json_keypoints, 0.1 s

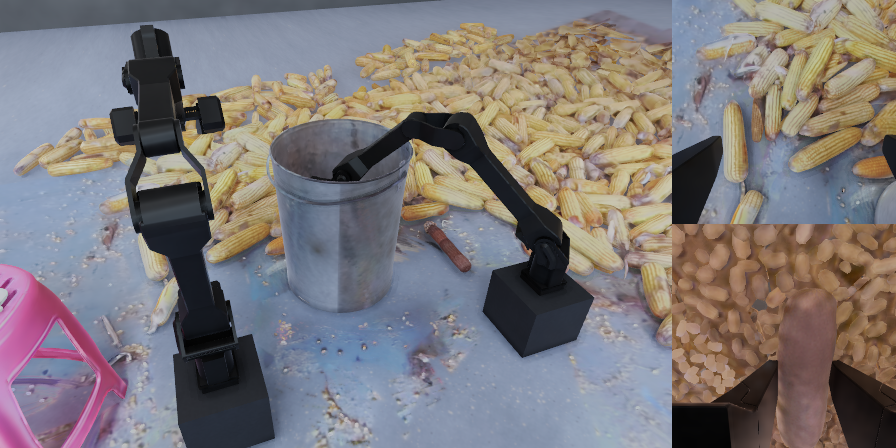R 285 -29 50, -5 -5 -100, 91 41 -7, 23. L 357 323 406, 76 -1 -65, -1 -100 1, 86. Camera -523 302 761, 78 -27 -57, -34 -94 -1
{"right": {"points": [290.7, -23.4, 169.5, 265.1, -38.3, 51.2, 304.6, -20.5, 48.4]}, "left": {"points": [265.9, 325.2, 483.7, 356.7, 270.4, 406.5, 357.5, 376.4, 405.0]}}

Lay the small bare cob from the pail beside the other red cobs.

{"right": {"points": [290.6, -23.2, 169.7, 267.4, -37.3, 51.2, 302.2, -21.5, 48.8]}, "left": {"points": [265.9, 325.2, 483.6, 356.6, 270.4, 406.3, 357.5, 376.4, 404.8]}}
